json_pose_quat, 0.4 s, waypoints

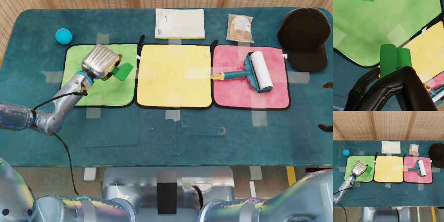R 295 -417 231, 48 46 -75, 84 -2 53, 96, tips -18 78 133, -24 158 136, -35 86 99, -47 84 79, -64 80 73. L 490 190 114, 10 -38 -92, 78 -54 31, 25, tips 26 95 109, 50 122 128, 46 83 83, 57 81 65, 70 83 52. Camera -11 0 853, 42 1 -91, 1 -100 0
{"right": {"position": [0.295, -0.417, 0.231], "rotation": [0.032, 0.619, 0.700, 0.354], "gripper": 0.096, "thumb": [-0.018, 0.078, 0.133], "index": [-0.024, 0.158, 0.136], "middle": [-0.035, 0.086, 0.099], "ring": [-0.047, 0.084, 0.079], "little": [-0.064, 0.080, 0.073]}, "left": {"position": [0.490, 0.190, 0.114], "rotation": [0.197, 0.878, 0.435, -0.041], "gripper": 0.025, "thumb": [0.026, 0.095, 0.109], "index": [0.050, 0.122, 0.128], "middle": [0.046, 0.083, 0.083], "ring": [0.057, 0.081, 0.065], "little": [0.070, 0.083, 0.052]}}

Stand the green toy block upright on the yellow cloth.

{"left": {"position": [0.475, 0.117, 0.109], "rotation": [0.131, 0.943, 0.288, 0.103], "gripper": 0.000}}
